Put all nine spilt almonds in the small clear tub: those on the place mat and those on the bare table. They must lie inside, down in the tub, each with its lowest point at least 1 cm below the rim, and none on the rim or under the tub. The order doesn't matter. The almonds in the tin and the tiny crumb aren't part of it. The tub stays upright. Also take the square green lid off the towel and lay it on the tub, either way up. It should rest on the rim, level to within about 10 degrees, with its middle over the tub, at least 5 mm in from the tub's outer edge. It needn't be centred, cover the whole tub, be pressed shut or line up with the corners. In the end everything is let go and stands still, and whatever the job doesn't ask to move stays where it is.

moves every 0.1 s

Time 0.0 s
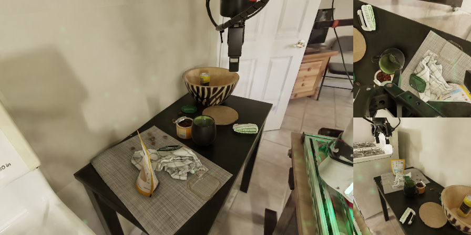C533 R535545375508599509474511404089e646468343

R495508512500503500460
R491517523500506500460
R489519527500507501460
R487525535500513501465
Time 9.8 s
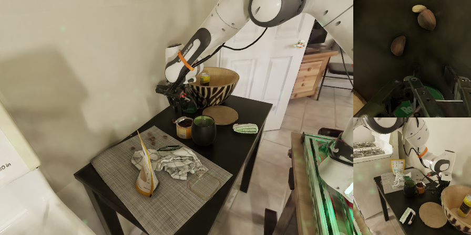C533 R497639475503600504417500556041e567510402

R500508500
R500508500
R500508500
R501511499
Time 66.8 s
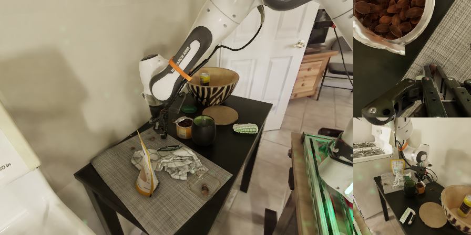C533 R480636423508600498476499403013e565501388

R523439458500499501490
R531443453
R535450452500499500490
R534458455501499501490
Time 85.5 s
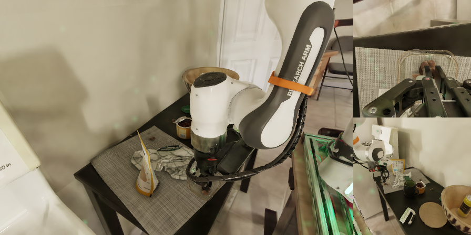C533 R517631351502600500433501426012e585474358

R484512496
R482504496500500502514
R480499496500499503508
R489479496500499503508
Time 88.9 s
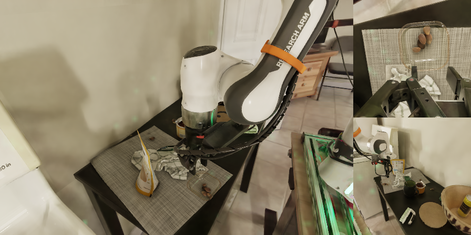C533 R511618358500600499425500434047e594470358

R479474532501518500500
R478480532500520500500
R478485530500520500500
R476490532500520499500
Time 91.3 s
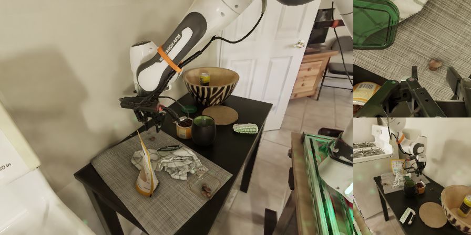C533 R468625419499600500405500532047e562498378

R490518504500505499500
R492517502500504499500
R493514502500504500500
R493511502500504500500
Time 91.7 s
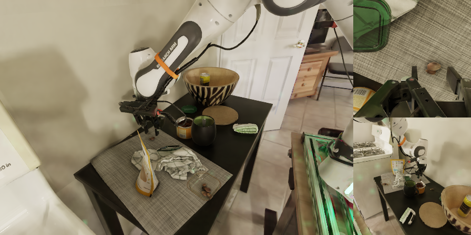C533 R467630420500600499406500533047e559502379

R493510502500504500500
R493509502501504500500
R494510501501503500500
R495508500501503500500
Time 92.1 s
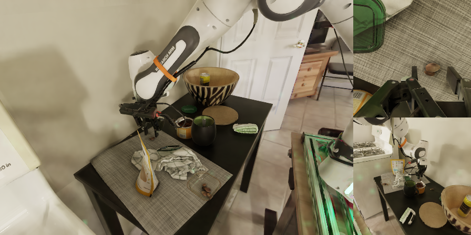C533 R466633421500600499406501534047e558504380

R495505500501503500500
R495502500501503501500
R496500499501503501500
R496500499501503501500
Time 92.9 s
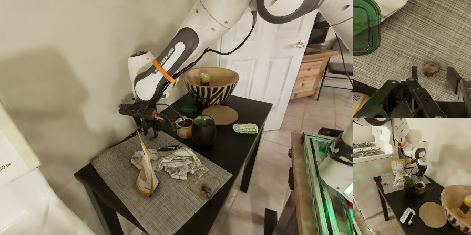C533 R465634422500600499407500537047e558505380

R498501498
R499501498
hold
hold
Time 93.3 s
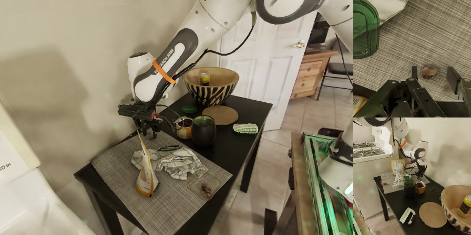C533 R465634421499600500407500537047e557506380

R501500502
R501500502
R501500501
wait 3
R501503501
R500506501
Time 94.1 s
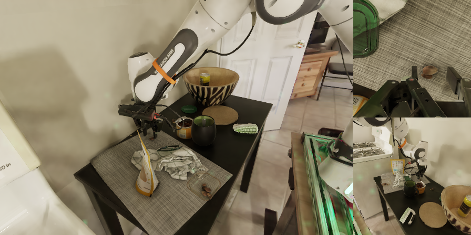C533 R465634421500600500407500537047e557506380

R500506501
R500508501
R499508501
R499508501
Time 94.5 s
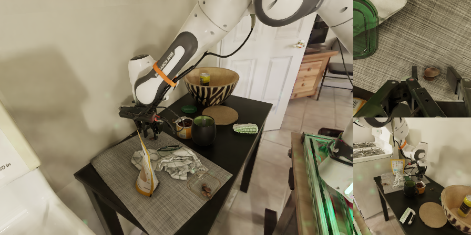C533 R465636421500600500407500537047e557507380

R499508501
R498508501
R498508501
R497508501
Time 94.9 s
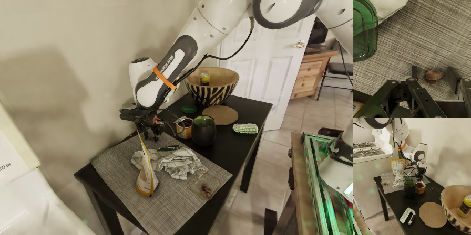C533 R466639421500600500407500537047e556508380

R497508501
R497508501
R500500500
hold
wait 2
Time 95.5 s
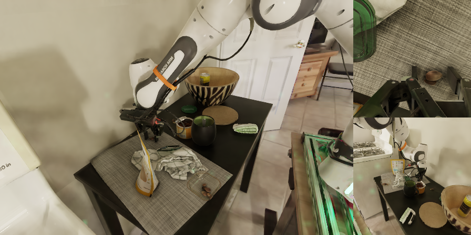C533 R465639421500600500407500537047e556508380

R500500500500500500460
R500500500500500500460
R501500500500500500460
R501501499500500500466
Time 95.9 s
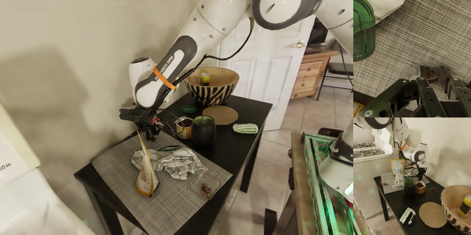C533 R465639421499600500407499537023e556508380

R502502499500500500476
R502502499500500500479
R502502499500500500479
R502502499500500500479
R502502499
R502502499
R507482492500498500490
R511461485500496499490
R523449469500488499490
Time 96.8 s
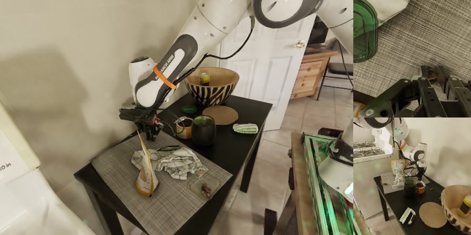C533 R465636420499600500406499535021e557506379

R534440457500481499490
R534450464500483499490
R537458464499483499490
R537466466500483499490
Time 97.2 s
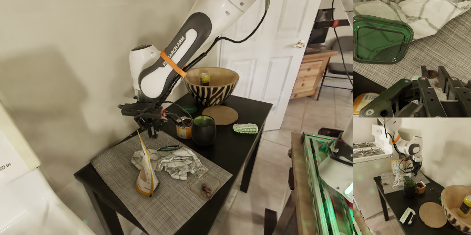C533 R471625409500600500402500521021e564494374

R537469465500482499490
R530474473501485500490
R529473471501485500490
R529472470501483501490
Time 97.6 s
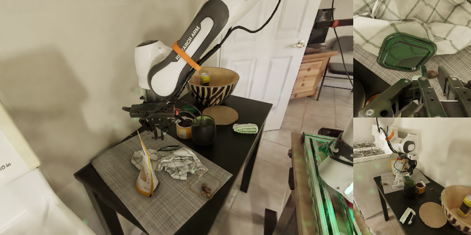C533 R478621401501600499400501509021e569487371

R531470466501482501490
R526473474501485501490
R528473472501485501490
R529474471501483501490
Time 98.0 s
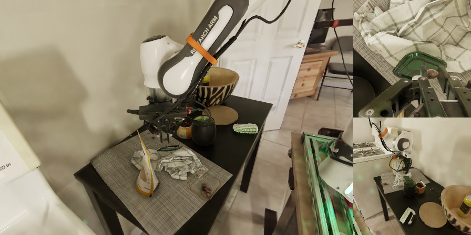C533 R485616390501600499400501494021e577481367

R531474466501482501490
R525477473501485501490
R526480472501485501490
R527482470502483501490
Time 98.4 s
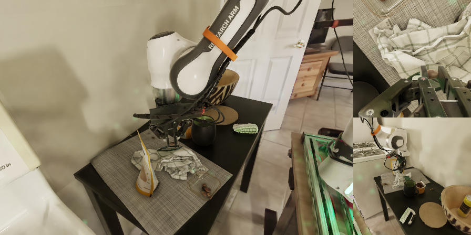C533 R491613380501600498402501480021e583476364

R530484466502481501490
R524485473502485501490
R525488472501485501490
R525490472501484502490
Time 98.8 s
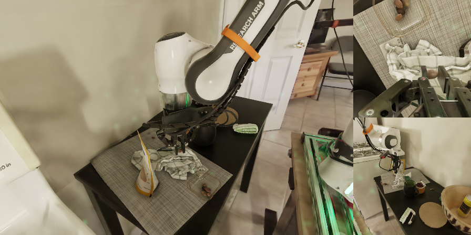C533 R497612371502600498405501468021e588473361

R528493468501482502490
R522493475502485502490
R522501477502485502490
R522508479502483502490
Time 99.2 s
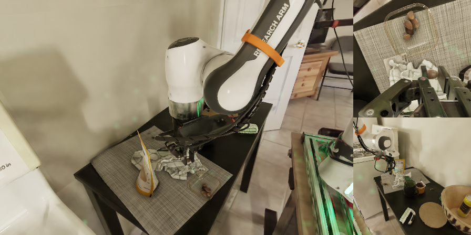C533 R504615361501600499411501454021e591471359

R524517478502481501490
R518512484501485501490
R512519489501488501490
R506527494501491501490
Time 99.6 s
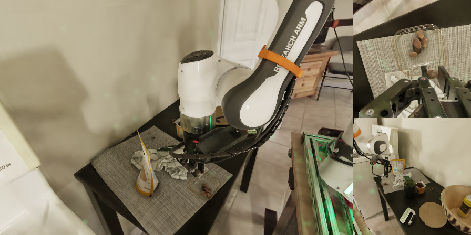C533 R511621355501600499418501443021e590472358

R504537496501492501490
R501531497501493501490
R498527499501495501490
R495520501501497501490
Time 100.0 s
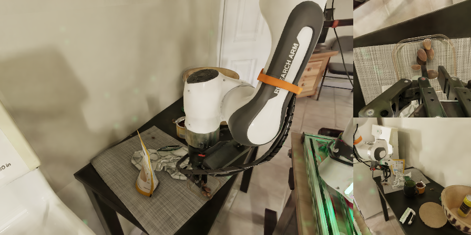C533 R513631354501600499421501439021e584475359

R493513502
R492509502
R491503501501499501514
R491500501501499501512
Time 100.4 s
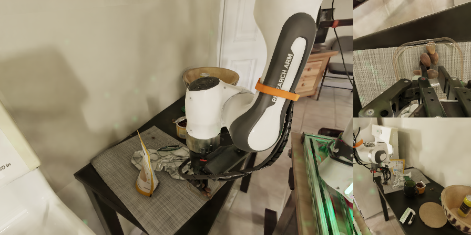C533 R514635354501600499421501438025e581477359

R499480501501500501512
R507462501501500501505
R507462501
R509466501
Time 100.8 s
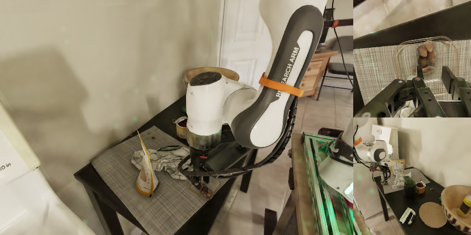C533 R514630354500600499421500439033e584475358

R508475502
R507483503
R505488503
R504490502
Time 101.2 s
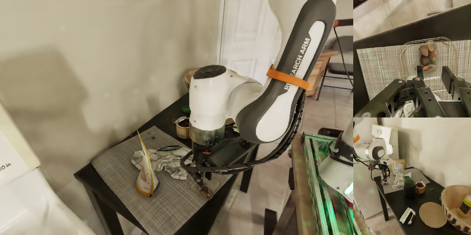C533 R515627354500600500421500439033e588473358

R502490502
R501492502
R501495501
hold
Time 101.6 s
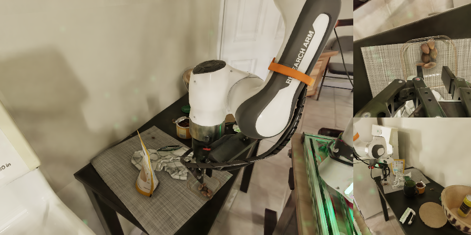C533 R516625355500600500421500439033e590472358

hold
R500502500
R499502500
R498502500
R498502500
R498502500
R498502500
R498502500
R498502500
R498502500
R498502500
R498502500
R498501500
R498501500
R497501500
R497500500
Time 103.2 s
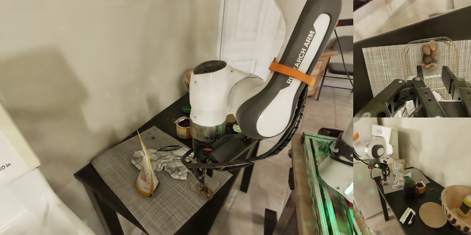C533 R516625355501600500421501438033e590472358

R490481509500498500500
R484463518500497500500
R479457528500496500500
R478456534501495500500
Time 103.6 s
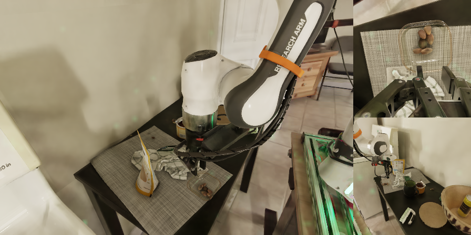C533 R510619360500600499423499436033e592471359

R480461535501495499500
R482472536501495499500
R481482537500495498500
R480489538500494498500
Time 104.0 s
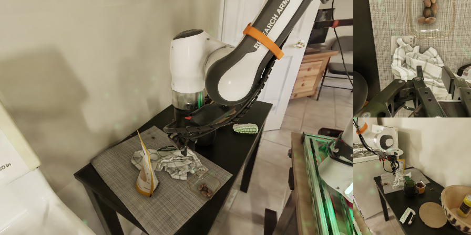C533 R503610371499600500426499432033e594470361

R478496539500494498500
R475502539500495498500
R474505539500495497500
R473509538500495497500
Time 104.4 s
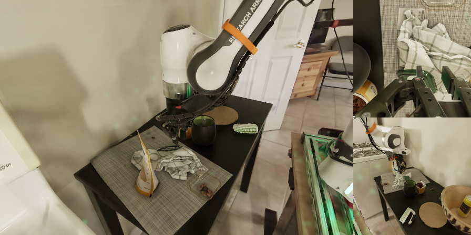C533 R496610384498600500430499429033e589473365

R471510538500494497500
R471512538500494498500
R471513539500494498500
R471514539500494497500
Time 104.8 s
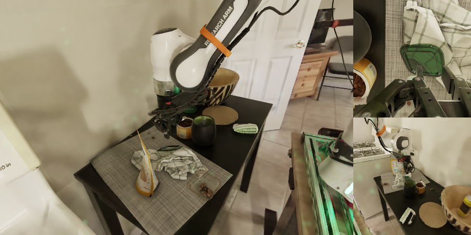C533 R488613395498600500433499425033e581478370

R471514539500494497500
R470515538500494497500
R470516538500494498500
R470516538500494498500
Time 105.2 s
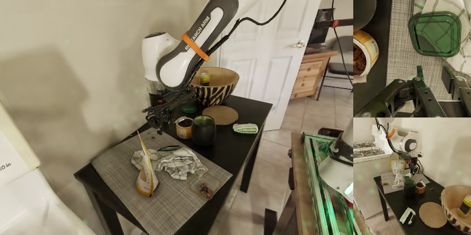C533 R480617407499600500437499422033e574485376

R470518538500494498500
R471520537501495498500
R472520533501495498500
R478516525501496497500
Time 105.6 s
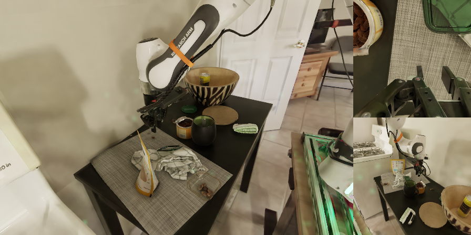C533 R473622417498600500440499420033e568492381

R484517518501496497500
R488517512501497497500
R492517509501498498500
R494515508501498498500
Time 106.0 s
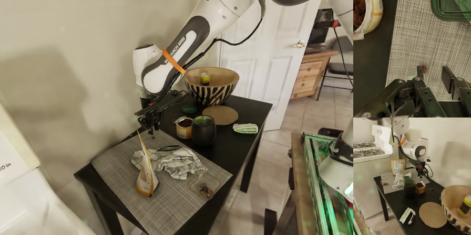C533 R469628421499600499442498418033e563500384

R496512507
R496509506
R497508506
R497507505
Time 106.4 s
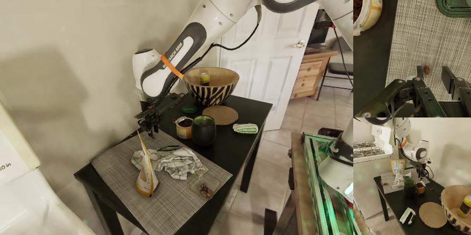C533 R468632422499600498442498418033e562503385

R497507505
R497506505
R497503504
R498501503
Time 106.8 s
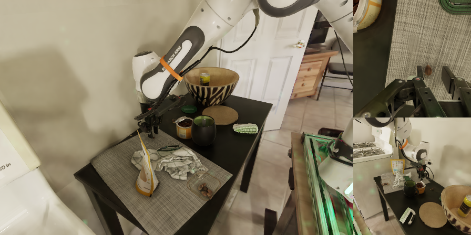C533 R468634423500600498442498418033e561505386

R499499503
R499498502
R500498502
R500498502
R501499502
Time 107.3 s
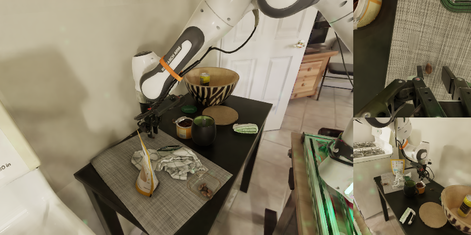C533 R467634424499600499443499418033e561505386

hold
hold
hold
hold
